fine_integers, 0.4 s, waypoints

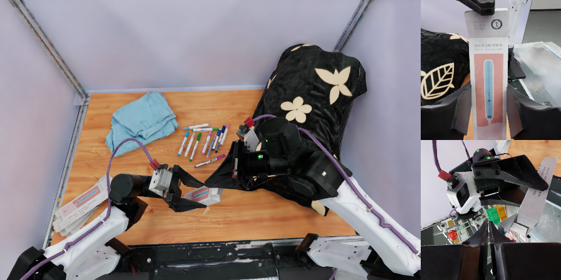R 151 11 372, 12 88 -46, -12 -45 -89, 0. L 143 29 273, -16 -98 15, -99 16 2, 48. Camera -34 21 902, 49 -2 -87, -2 -100 1
15053,1123,37195,-20374,1935,-441,0,14328,2939,27318,10027,-11519,11300,4768

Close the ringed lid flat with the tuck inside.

14195,-1238,35805,-20971,1800,-682,0,14326,2935,27251,10062,-11507,11260,3697
